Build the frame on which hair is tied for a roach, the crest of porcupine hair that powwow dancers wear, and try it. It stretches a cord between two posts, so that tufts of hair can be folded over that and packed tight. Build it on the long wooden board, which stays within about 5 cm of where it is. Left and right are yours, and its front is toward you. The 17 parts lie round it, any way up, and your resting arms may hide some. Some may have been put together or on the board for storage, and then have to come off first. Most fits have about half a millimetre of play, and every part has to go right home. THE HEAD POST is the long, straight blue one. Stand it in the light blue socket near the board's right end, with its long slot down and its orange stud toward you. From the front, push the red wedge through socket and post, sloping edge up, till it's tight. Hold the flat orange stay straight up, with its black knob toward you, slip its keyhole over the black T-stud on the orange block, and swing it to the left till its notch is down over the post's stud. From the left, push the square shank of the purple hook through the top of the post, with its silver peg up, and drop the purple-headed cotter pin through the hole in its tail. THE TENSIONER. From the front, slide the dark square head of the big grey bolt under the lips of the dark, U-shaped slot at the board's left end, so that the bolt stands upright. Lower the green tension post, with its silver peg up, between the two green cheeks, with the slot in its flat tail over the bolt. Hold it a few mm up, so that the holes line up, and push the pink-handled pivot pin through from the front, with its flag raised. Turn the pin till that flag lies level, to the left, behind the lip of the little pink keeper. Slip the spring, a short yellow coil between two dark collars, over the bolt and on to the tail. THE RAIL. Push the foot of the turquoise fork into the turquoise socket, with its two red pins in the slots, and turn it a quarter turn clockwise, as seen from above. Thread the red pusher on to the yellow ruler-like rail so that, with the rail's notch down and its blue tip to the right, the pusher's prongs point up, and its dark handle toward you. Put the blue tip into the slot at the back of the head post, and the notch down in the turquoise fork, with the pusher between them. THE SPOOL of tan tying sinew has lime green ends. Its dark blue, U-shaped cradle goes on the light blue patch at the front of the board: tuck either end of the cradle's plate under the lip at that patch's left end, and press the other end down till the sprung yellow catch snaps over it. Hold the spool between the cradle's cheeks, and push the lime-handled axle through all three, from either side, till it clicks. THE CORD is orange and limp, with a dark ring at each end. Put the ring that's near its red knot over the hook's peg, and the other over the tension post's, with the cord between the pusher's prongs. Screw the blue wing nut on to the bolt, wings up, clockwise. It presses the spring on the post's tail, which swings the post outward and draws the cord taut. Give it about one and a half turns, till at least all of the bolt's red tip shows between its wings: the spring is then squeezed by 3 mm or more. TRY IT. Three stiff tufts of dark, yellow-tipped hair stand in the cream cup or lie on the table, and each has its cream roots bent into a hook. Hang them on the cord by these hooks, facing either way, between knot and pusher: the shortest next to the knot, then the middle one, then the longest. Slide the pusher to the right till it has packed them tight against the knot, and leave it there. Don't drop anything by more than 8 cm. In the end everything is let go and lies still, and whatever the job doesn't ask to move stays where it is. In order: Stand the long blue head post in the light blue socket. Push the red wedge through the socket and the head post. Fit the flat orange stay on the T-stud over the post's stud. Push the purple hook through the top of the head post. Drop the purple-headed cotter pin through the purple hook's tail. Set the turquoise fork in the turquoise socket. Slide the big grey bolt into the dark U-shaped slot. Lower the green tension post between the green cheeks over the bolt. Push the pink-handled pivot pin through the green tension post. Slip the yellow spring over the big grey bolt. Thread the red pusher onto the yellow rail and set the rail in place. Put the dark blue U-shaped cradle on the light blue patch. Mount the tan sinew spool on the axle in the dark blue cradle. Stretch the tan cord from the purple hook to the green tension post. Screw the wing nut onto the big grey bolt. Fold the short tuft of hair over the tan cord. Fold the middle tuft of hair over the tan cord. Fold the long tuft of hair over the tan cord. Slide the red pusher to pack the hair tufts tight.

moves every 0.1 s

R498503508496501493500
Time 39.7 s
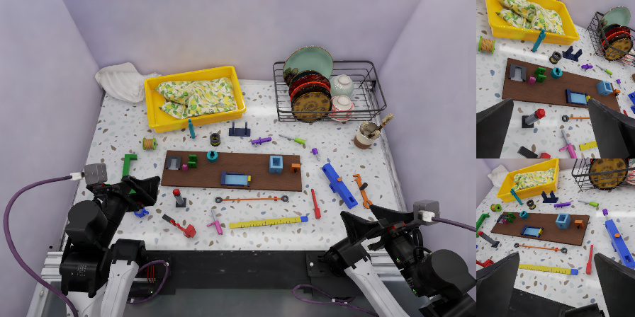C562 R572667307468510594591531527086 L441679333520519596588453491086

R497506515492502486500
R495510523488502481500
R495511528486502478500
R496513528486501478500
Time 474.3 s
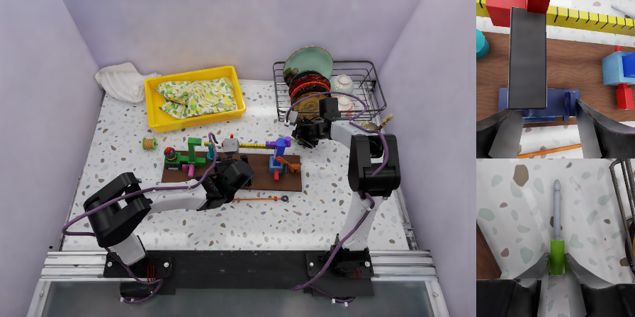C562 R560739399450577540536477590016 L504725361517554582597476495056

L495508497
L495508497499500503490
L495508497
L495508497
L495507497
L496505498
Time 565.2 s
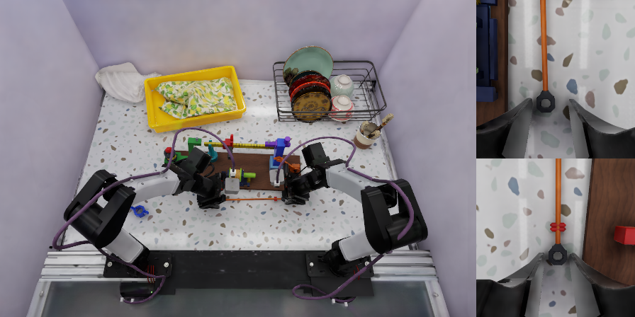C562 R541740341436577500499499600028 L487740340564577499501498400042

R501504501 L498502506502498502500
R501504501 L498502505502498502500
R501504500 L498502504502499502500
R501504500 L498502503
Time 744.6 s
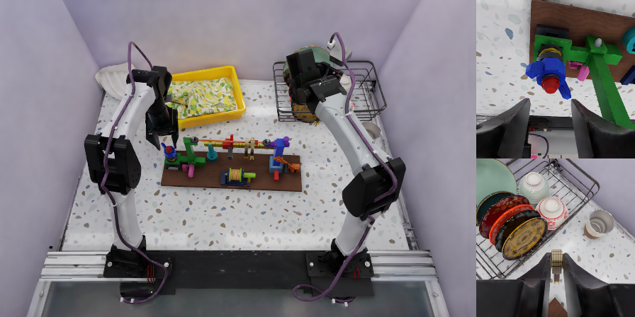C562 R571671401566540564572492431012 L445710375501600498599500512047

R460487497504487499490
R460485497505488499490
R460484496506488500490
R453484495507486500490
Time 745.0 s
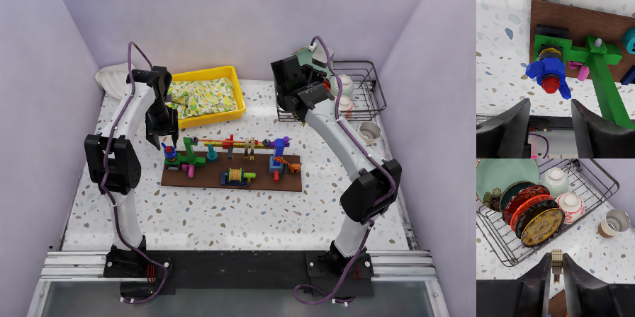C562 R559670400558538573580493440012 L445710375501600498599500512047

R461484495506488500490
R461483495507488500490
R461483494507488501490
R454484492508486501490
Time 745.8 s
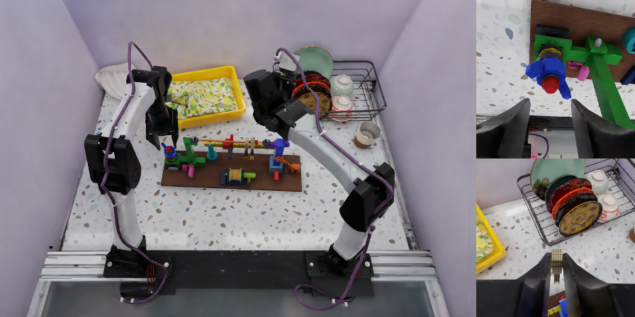C562 R536669397539531586592495460012 L445710375501600498599500512047

R460487491506487502490
R458486490506486503490
R457489490505485504490
R450492487504483504490
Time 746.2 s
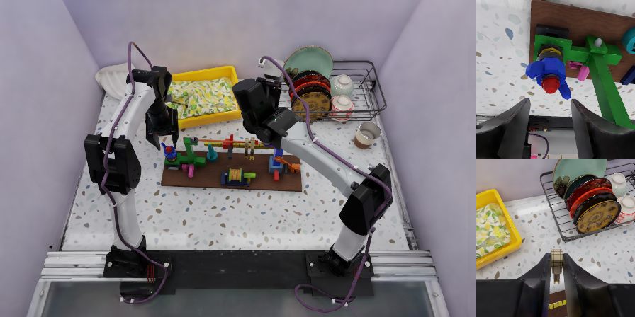C562 R525669394529529591595496470012 L445710375501600498599500512047

R457491488504485504490
R456492487503484503490
R458496487503485503490
R459496486502485502490
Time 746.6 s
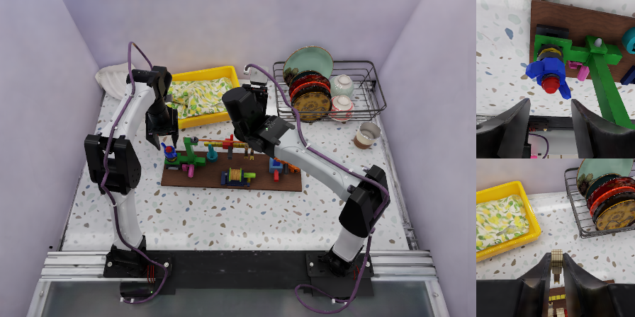C562 R515670391518528594598497482012 L445710375501600498599500512047

R462498484502486502490
R467498485501488502490
R477498489501491502490
R482497487501493502490
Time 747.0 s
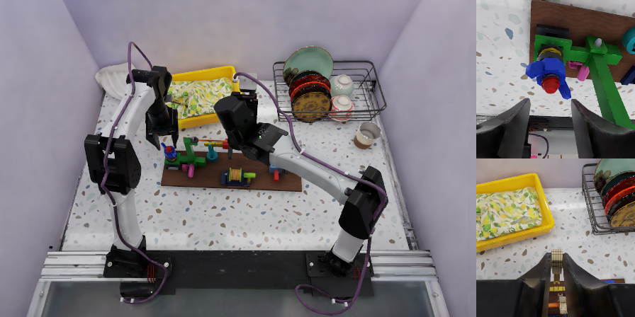C562 R508672388510528595599497490012 L445710375501600498599500512047

R486497486502495503490
R488497484502496503490
R490492486502496503490
R492487488503497504490
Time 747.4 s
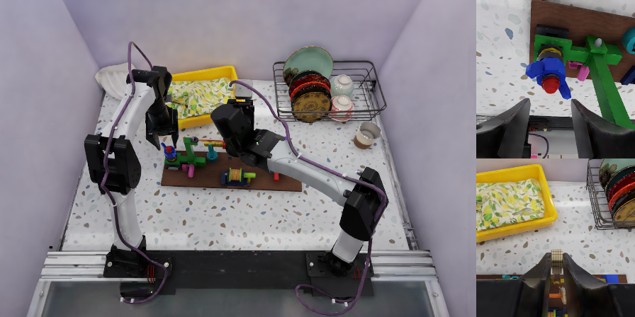C562 R506676384508530595600495493012 L445710375501600498599500512047

R494486489503498505490
R494489488503498504490
R493490487503498504490
R493491488503498504490
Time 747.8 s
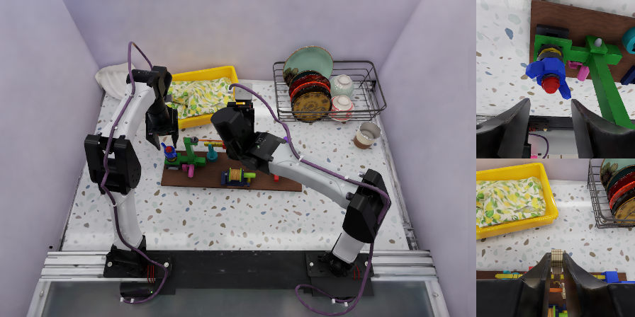C562 R505676382507530595600495495012 L445710375501600498599500512047

R494489491503499504490
R495487493503499505490
R495486495503500505490
R495486495503500505490
R495487495503500505490
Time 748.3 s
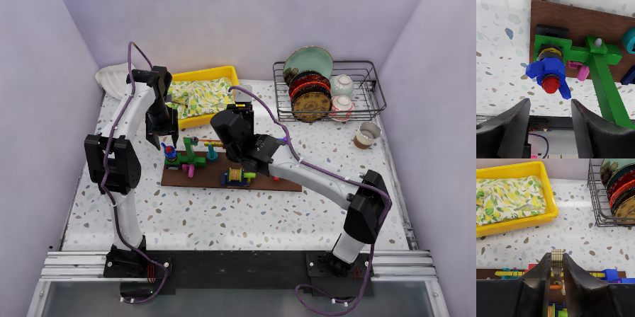C562 R505676381507530595600494495012 L445710375501600498599500512047

R495487495503499505490
R495487496502499504490
R497489498502500504490
R499493500
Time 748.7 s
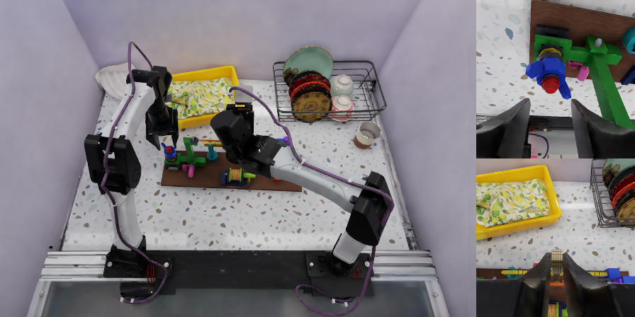C562 R504674380505528596600497495012 L445710375501600498599500512047

R498496501
R498497501
R498497501
R499499501
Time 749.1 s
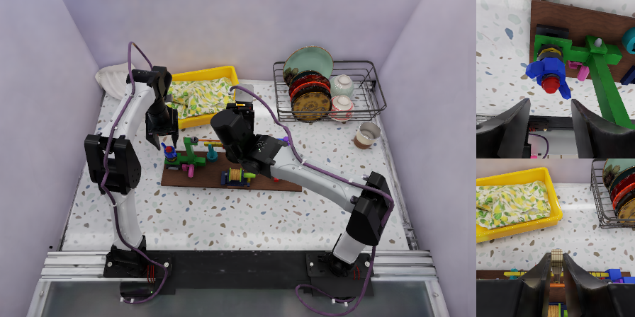C562 R504673380505527596600499495012 L445710375501600498599500512047

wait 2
R499502501
R499502501
hold
R499502501
R500502501
R499502500
R499502500
R498510500501500501490
R496519499502500504490
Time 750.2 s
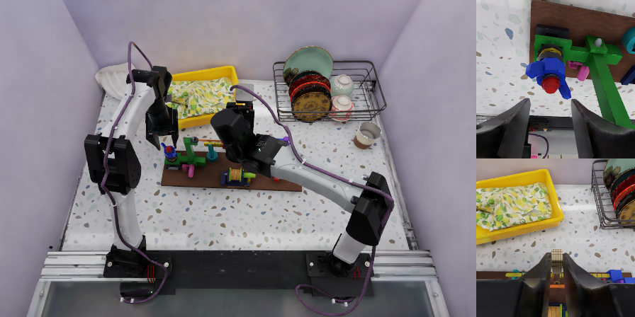C562 R504672380505527596600500495012 L445710375501600498599500512047

R497529496502501503490
R499535494
R500524495
R501518496501501501490
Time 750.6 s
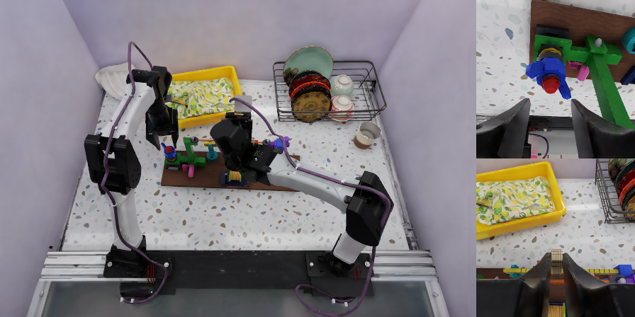C562 R503681379505526597600501495012 L445710375501600498599500512047

R502516496
R503519495
R503517495
R503515495499500499490
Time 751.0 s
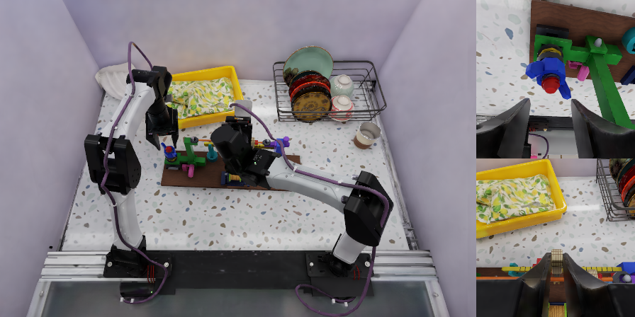C562 R503684378505525597600502495012 L445710375501600498599500512047

R504514496
R504515495498500498490
R505517494498500498490
R504516494498500498490
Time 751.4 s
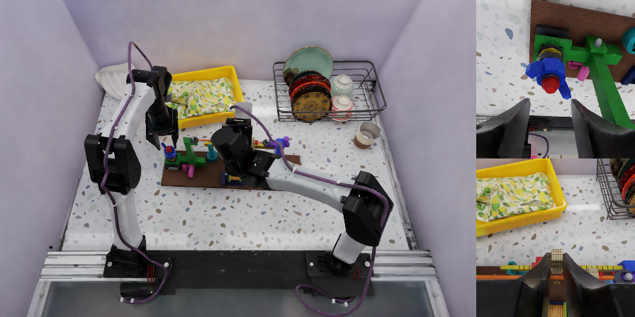C562 R503686378505525597600502495012 L445710375501600498599500512047

R504515494498500498490
R504512496
R504509497
R504509497
R504509497
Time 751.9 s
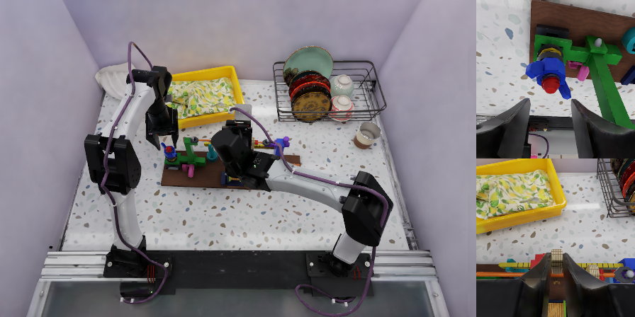C562 R503687377504526596600501495012 L445710375501600498599500512047

R504509497
R504507497
R502504498
hold
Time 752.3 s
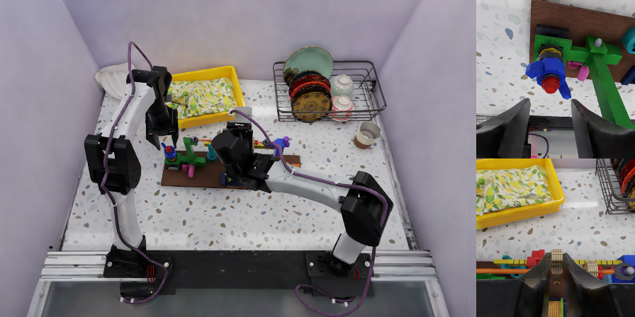C562 R504689377505527596600500495012 L445710375501600498599500512047

hold
hold
R501498499
hold
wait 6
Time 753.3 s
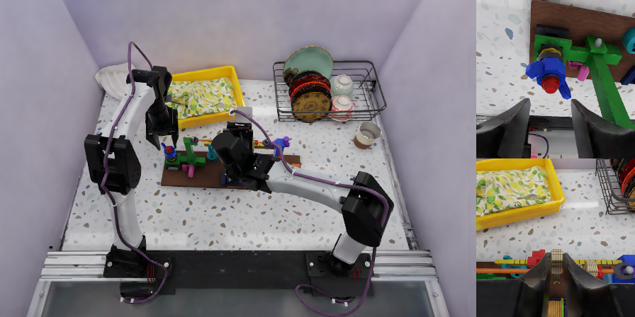C562 R504689377505527596600500495012 L445710375501600498599500512047

hold
hold
hold
R500504500
R499506499499499500490
